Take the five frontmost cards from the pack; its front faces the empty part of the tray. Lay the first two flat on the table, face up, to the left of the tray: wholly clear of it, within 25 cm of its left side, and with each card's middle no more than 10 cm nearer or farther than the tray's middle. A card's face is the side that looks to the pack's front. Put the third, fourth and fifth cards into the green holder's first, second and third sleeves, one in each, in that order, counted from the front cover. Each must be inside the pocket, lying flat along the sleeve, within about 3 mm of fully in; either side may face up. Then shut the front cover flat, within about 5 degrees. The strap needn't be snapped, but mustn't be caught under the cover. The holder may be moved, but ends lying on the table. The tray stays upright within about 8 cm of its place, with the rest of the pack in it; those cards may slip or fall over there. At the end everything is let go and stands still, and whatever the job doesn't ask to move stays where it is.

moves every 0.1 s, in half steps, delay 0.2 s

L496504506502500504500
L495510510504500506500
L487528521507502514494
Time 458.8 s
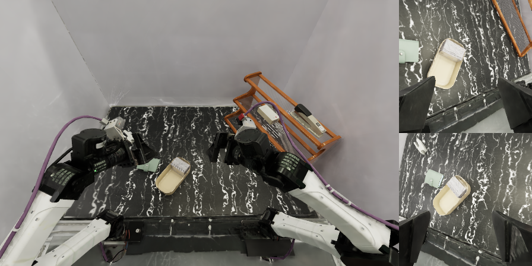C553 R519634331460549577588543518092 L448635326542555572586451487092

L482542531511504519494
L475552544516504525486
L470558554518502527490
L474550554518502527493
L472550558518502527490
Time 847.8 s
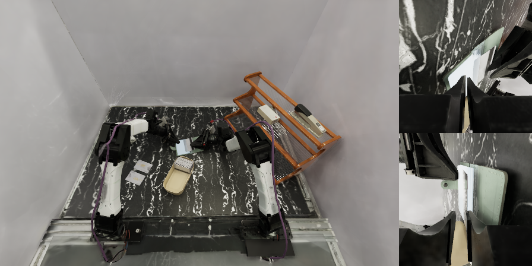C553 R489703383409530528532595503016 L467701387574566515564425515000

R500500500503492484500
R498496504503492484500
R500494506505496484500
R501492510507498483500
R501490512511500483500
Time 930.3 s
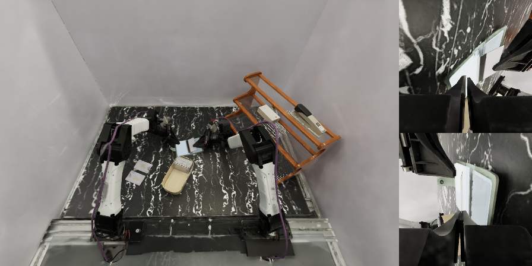C553 R492702382410535525537593505001 L468702386574567510566425510000

hold
L500504500
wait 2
R498500500
R496500500500500502500
R494500500
R492502501500500504500
R490502501
R488502501500500506500
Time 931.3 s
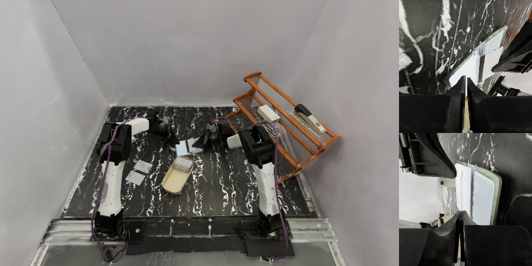C553 R491702382410535525537593504000 L468702386574567510566425510000

R490502501
R494502500 L500504500
R496502500 L498504500
L500504500
L500504500
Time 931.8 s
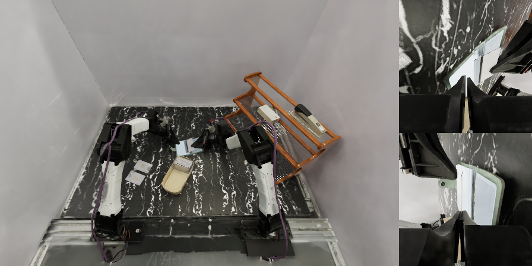C553 R490703382409534525536593504001 L468702386574567510566425510000

L500504500
L500504500
L498504500
L500504500
L500504500
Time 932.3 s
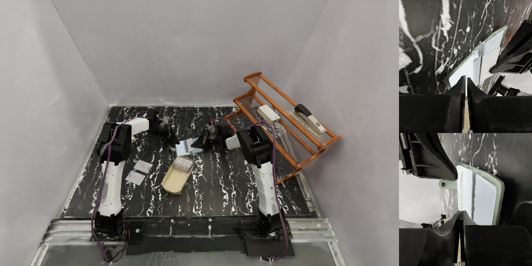C553 R489703382409533525535594504001 L468702386574567510566425510000

L498504500
L498504500
L500504500
R502500500500500500517 L500504500
R502500500500500500517 L500504500
R502500500500500500515 L500504500
R504506500 L500504500
R506506502 L498504500
R506506502 L498504500
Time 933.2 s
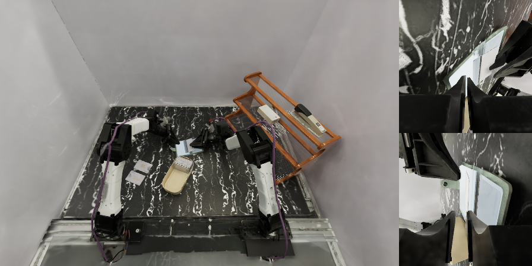C553 R488702382408531525534594506017 L468702386574567510566425510000

R506506502 L500504500
R506506500 L498504500
R506506500 L498504500
R506506500 L498504500
R506506500 L498504500
R504506500 L498504500
R504506500 L500504500
R502504500 L498504500
R502504500 L500504500
L500504500
L498504500
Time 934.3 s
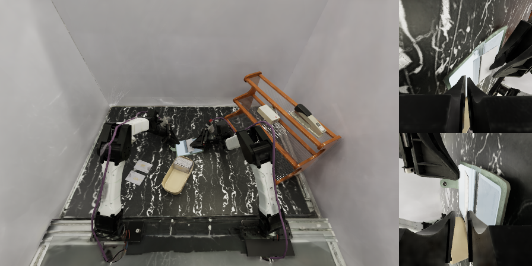C553 R489702382408532524534594505017 L468702386574567510566425510000

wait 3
R504506500501502492500
R508510499501502486500
R508508499501502484500
R510506501503502480500
R510504501503502480500
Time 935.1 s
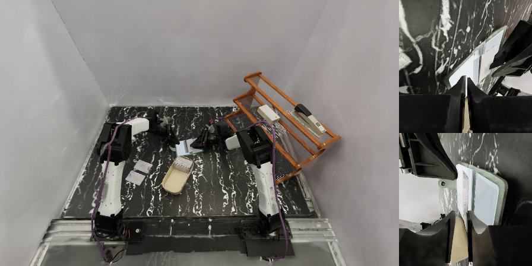C553 R489703382409534525536593505017 L468702386574567510566426510000

R510500503504502478500
R510498503504502478500
R508496505504502478500
R508494505507502479500
R509494507507502479500
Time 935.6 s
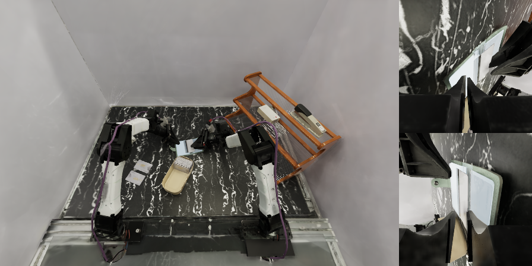C553 R491704381412541525544590505017 L468702386574567510566426510000

R513490511507502481500
R515488517507502483500
R517486519507504487500
R519484521507504489500
R517484519507504491500
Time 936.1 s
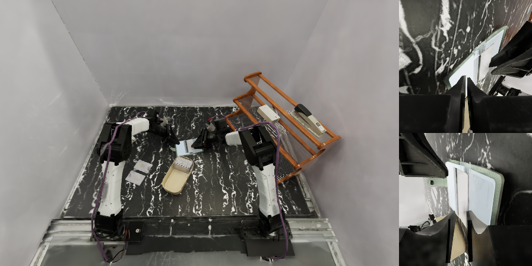C553 R491703381415547524550586506017 L468702386574567510566426510000

R522484523508504493500
R526482524508506493500
R528482526508506495500
R526482524508506495500
R522484523508506495500
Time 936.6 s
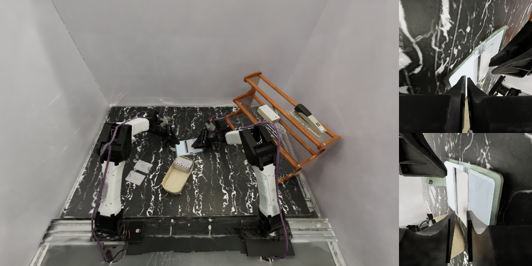C553 R492703382416549524551586507017 L468702386574567510566426510000

R517484521508504495500
R515484519508504495500
R515484519508504495500
R513484519506504496500
R513486517506504496500
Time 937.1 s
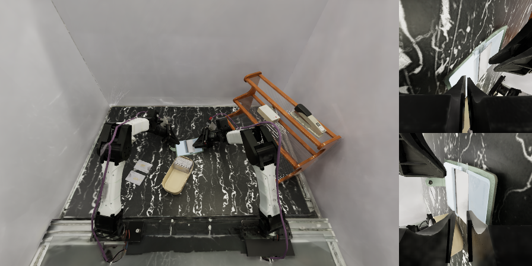C553 R493703383416548524551585507017 L468702386574567510566426510000

R507486514506504498500
R501488508
R496490502
R494490498
R492490497
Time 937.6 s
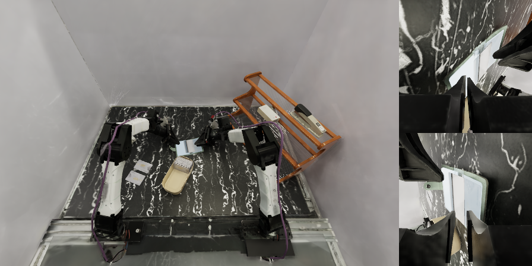C553 R496702385419551528555583508017 L468702386574567510566426510000

R494490496
R492490497
R494492496
R494494496
R496496498
R496496498
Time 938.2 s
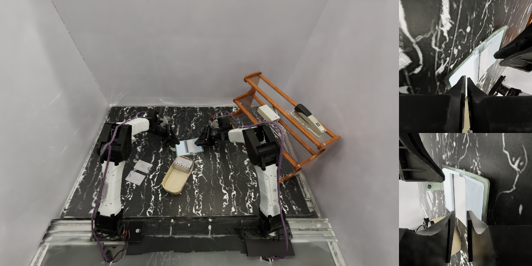C553 R496702386419551528555583508017 L468702386574567510566426510000

R496498498
R496498498
hold
hold
hold
hold
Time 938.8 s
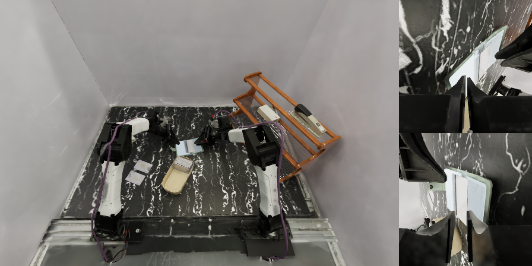C553 R496701386418550529554584509017 L468702386574567510566426510000

R502504498
R502506498498500498495
R502506500498500498495
R502508500498500498493
R502508502
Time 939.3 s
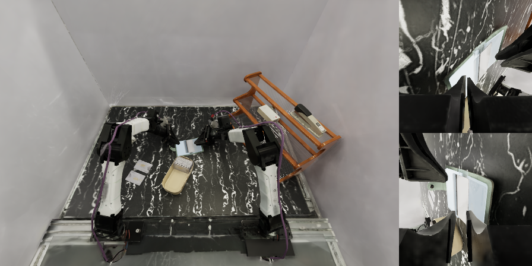C553 R496701386418549528553584509014 L468702386574567510566426510000

R500510502498500498495
R500510502
R496514502498500500494
R494518502
R492522503
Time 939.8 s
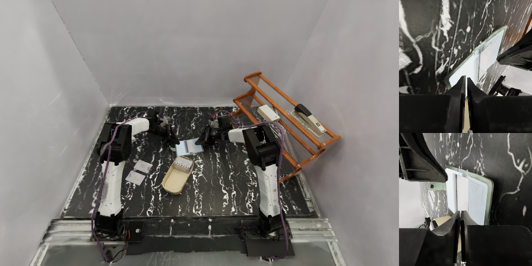C553 R496701386418549528553584509001 L468702386574567510566426510000

R492528503
R492530503
R494530500496498498500
R494532498496498496500
R494532498494498496500
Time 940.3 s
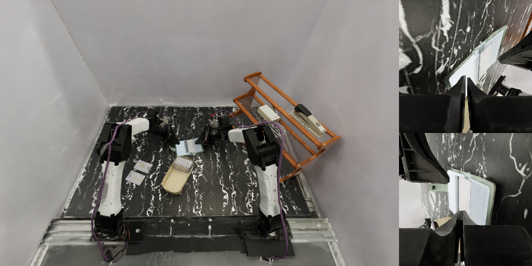C553 R496700386417548529552585510000 L468702386574567510566426510000

R494532496494498496500
R494532498494498496500
R496532494494498496500
R498522494
R500508496
hold
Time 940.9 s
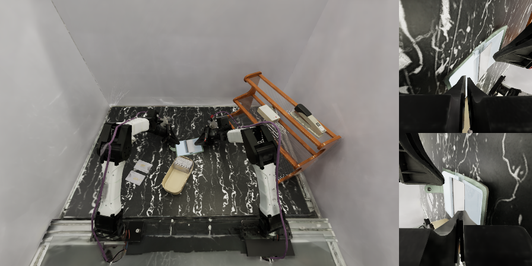C553 R495704386417549528553584508000 L468702386574567510566426510000

hold
hold
hold
hold
R500500500
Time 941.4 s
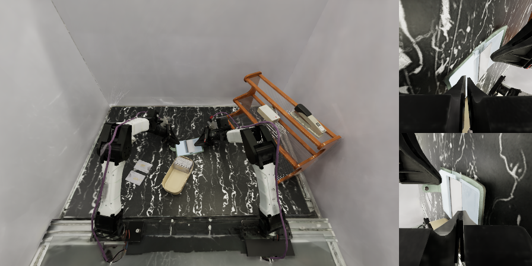C553 R495704386418550527554584508000 L468702386574567510566426510000

R498500500
R496502500
R494502500
R490502499
R486504499
R484504499
R482504501
R482504503
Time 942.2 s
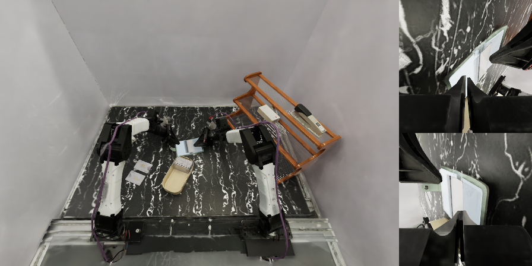C553 R494705385417550526554584508000 L468702386574567510566426510000

R478504502
R472504502
R468502500
R472504500
R484506505
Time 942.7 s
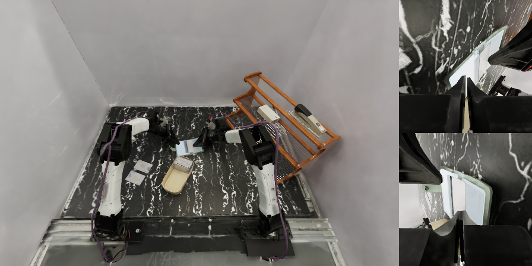C553 R492704385418550526554584509000 L468702386574567510566426510000

R499506512500508500500
R503506516502508500500
R503506516502508500500
R503506514502508500500
R503508512500506500500
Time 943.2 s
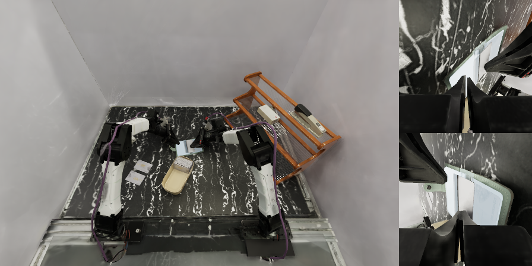C553 R489704383417550525554584510000 L468702386574567510566426510000

R503508508
R504508504
R504506502
R504506500
R502506500
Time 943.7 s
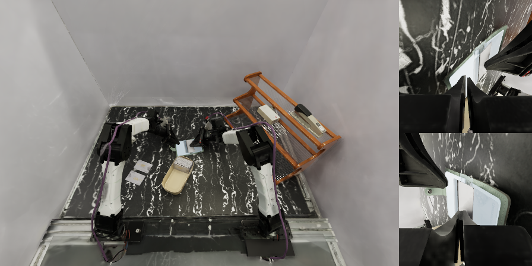C553 R488704385417549527553584509000 L468702386574567510566426510000

R502506498
R502506498
R502506498
R502504498
R502504498
R502504498
R502504498
R502504496
R502506496
R502510494
R502512494
R501514492
R499514492
R495514492
R491514493
R489512493
R487514491
R483512491
R483514491
R485514491
R487514491
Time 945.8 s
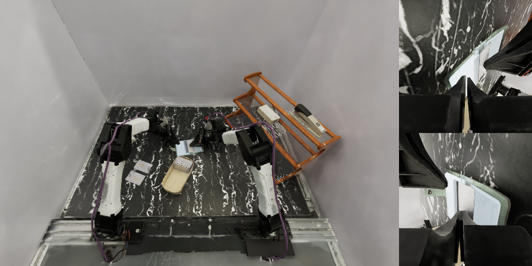C553 R488704385417549527553585509000 L468702386574567510566426510000

R489514491
R489514491
R491514491
R493514490
R499514492
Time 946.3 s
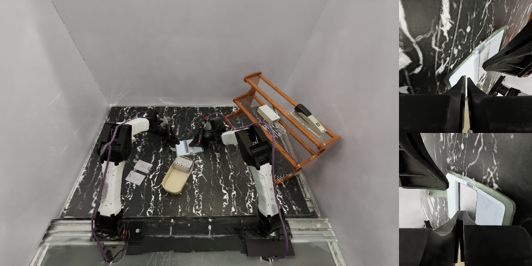C553 R487704385417548527552585510000 L468702386574567510566426510000

R503514492
R503514492
R503512492
R503514492
R504512494
R504512494
R504512494
R504512494
R504512494
R503508492
R503504492494502496500
R504498494494502496500
R504492494496500496500
R512486497
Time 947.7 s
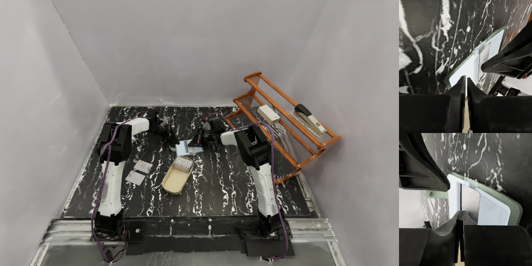C553 R486704385417548528552585510000 L468702386574567510566426510000

R522482498498498498500
R536482501
R548480505
R546480503
R552480504
R555480510
R551482510
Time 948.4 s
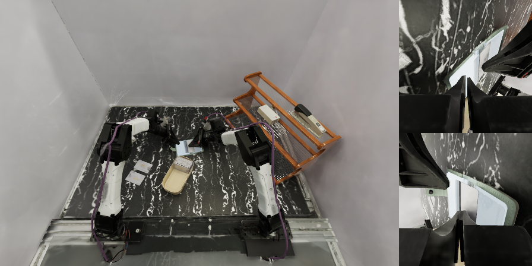C553 R487705384416548526552585509000 L468702386574567510566426510000

R549486515504504498500
R545490517504504498500
R541490515506506496500
R541494515506506496500
R541498513504506496500
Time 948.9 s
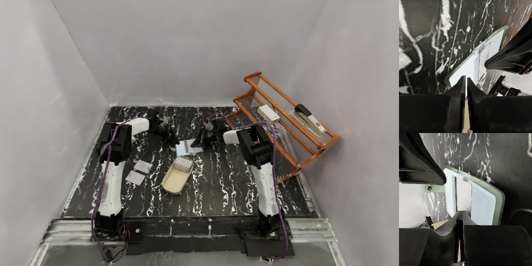C553 R489705384416548524551585508000 L468702386574567510566426510000

R541504511504506496500
R543508509504506496500
R543508509504506496500
R543508511502506496500
R541508511502506494500
R541508511502506494500
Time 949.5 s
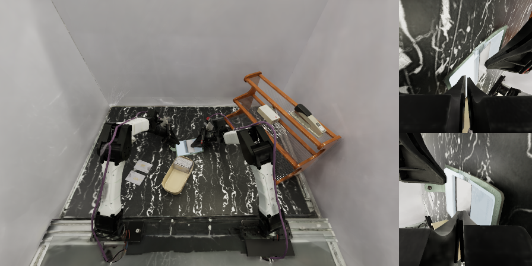C553 R490705384415547525550586510000 L468702386574567510566426510000

R541508511502506494500
R541508511502506494500
R541508511502506494500
R541508511502506494500
R541508511502506494500
R541508511502506494500
R541508511502506494500
R541508509502506494500
R541508511502506494500
R500500500500500500500
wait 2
R506500506
R506498504500504496500
R506496504499506492500
R506492504499508490500
R506488504501508488500
R515484507501508490500
R523480510501506492500
R529480512504506494500
R533480514504506494500
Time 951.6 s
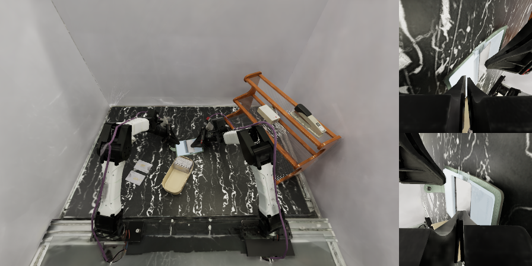C553 R490705384416549525552585508000 L468702386574567510566426510000

R533478514504504494500
R535480514504504494500
R541480517504504496500
R541480519504504496500
R541482519504504496500
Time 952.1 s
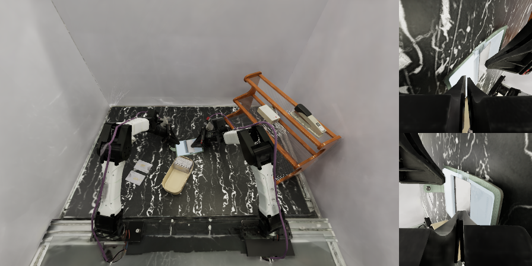C553 R490705384417549525553585508000 L468702386574567510566426510000

R539486519506504496500
R535486520506504496500
R533486520506504496500
R533486520506504496500
R533484520506504496500
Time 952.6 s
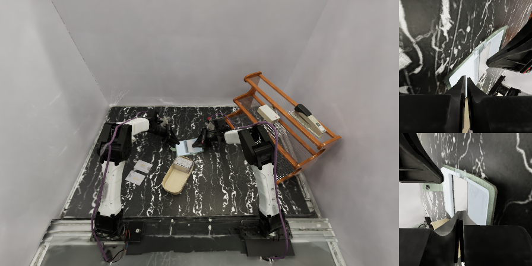C553 R491705384417550525553585507000 L468702386574567510566426510000

R533484520506504496500
R533486520506504496500
R533486520506504496500
R533484520506504498500
R533486520506506498500
R533484520506506498500
R533486520506506498500
R531486518506504496500
R521486513506504498500
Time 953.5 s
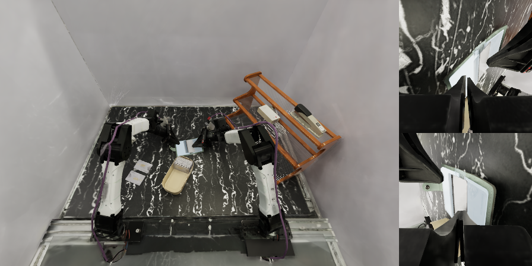C553 R492705384417550525553584507000 L468702386574567510566426510000

R507486508506502498500
R500488506
R500486506
R500488506
R498488506
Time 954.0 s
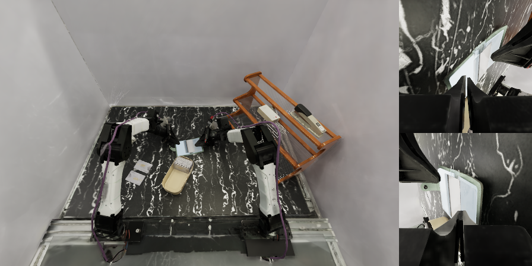C553 R496705385418551526554584507000 L468702386574567510566426510000

R498488506
R496488504
R496488504
R496488504
R494490502
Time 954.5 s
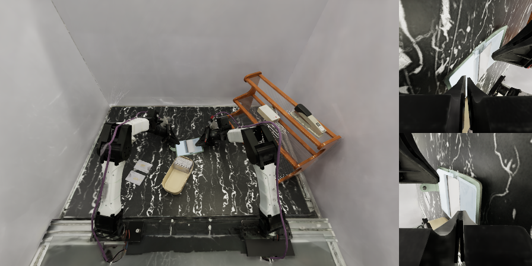C553 R496704386419552527556583507000 L468702386574567510566426510000

R494490502
R494490502
R496490502
R494490502
R496490502
R496490502
R496490502
R496492500
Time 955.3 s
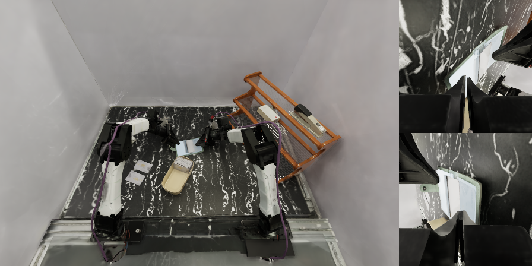C553 R496704386419552528556583507000 L468702386574567510566426510000

R494492500
R494492500
R496494498
R496492498
R496494498
R496494498
R496494500
R496494500
R496494498
R496496498
R496498498
R494500496
R492502495
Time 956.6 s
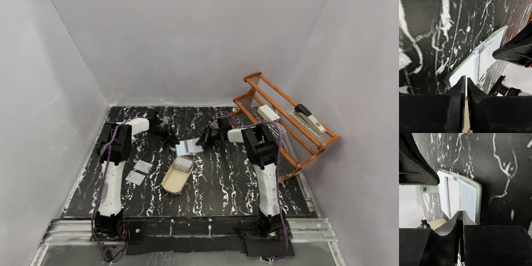C553 R497704387420552529556583508000 L468702386574567510566426510000

R491506493
R489508491
R491512489
R491514489
R489516487
